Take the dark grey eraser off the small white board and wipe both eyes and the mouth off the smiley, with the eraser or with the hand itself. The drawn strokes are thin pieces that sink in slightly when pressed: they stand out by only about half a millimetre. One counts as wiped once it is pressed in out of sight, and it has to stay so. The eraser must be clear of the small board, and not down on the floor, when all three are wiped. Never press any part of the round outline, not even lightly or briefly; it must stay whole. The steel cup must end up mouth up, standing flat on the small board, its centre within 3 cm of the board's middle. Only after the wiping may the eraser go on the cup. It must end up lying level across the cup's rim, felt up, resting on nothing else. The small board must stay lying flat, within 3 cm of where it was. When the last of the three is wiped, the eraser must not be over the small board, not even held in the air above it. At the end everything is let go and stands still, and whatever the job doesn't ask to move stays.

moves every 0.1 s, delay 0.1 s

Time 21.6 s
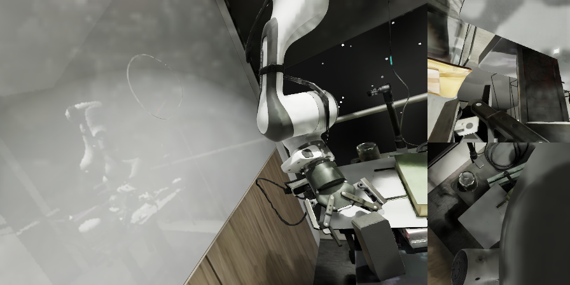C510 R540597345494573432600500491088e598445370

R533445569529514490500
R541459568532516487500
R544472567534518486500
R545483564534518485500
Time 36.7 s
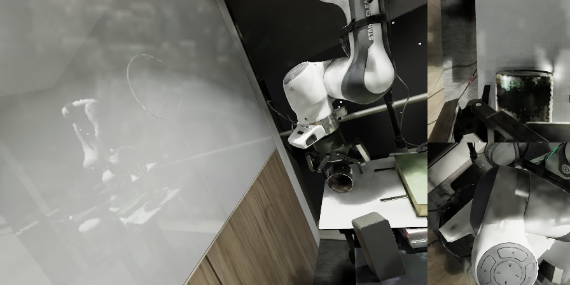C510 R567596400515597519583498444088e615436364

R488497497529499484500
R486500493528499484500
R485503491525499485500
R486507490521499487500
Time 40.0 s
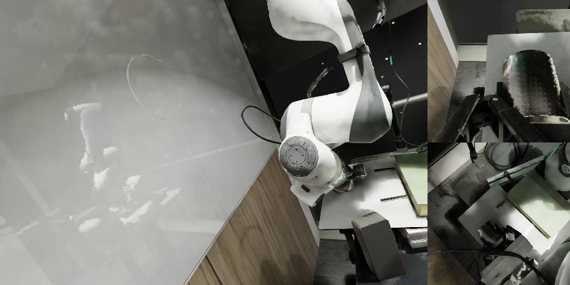C510 R564595400544562565583500444062e591448370

R498474500491499502460
R498475499480500504490
R500478500473500507490
R504487501468501509490
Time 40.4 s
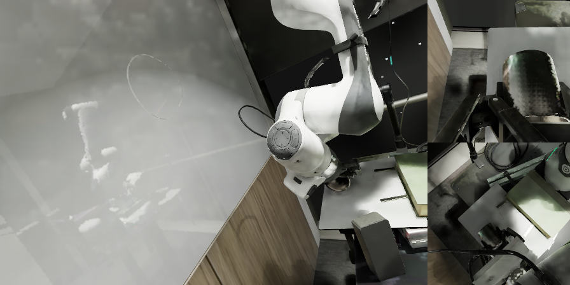C510 R562593398543571555582494444062e597444367

R507495501467501511490
R510500498468502512490
R510504495470502513490
R511503493472503513490
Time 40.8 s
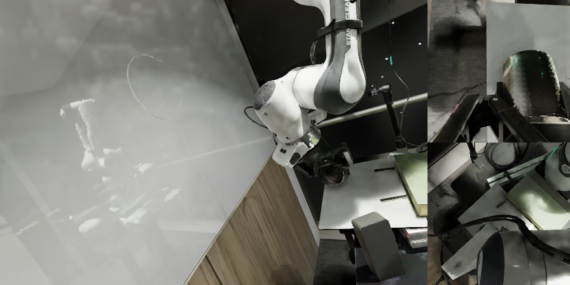C510 R561591397534591524582484445062e609438364

R511502492474503513490
R511500491477503513490
R511498490479502514490
R512496488481502514490
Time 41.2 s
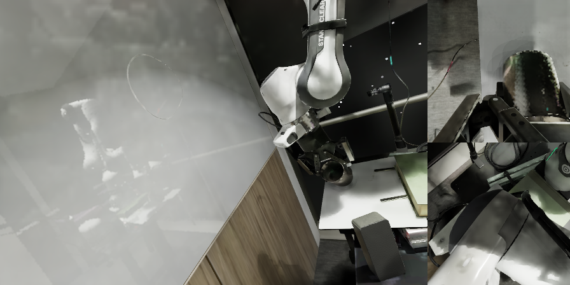C510 R562592395519598495581481445062e614436363

R512494487481501515490
R513491485481501516490
R513489484480501517490
R514487481479500518490
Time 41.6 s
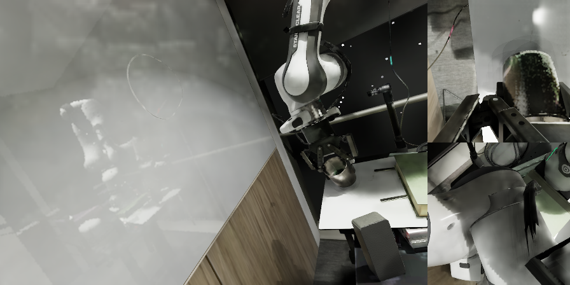C510 R563591393500597475582486445062e617435361

R513485480478499520490
R511487479479498519490
R509490479480498519490
R507499480483498515490
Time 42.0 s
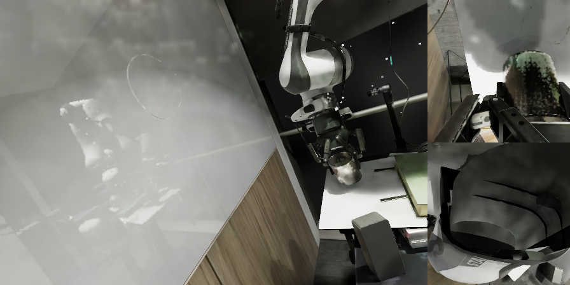C510 R565587390481589458584493447062e619435361

R505508482485498512490
R503514484489498508490
R500516485491498505490
R498515488493498503490
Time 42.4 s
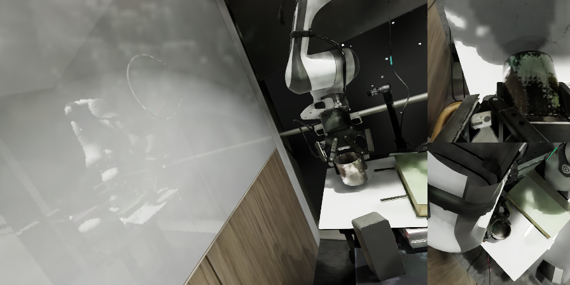C510 R568589388472582450585498448062e620436365

R497513492494499501490
R496511495495499501490
R497509495496499501490
R497507496496499501490
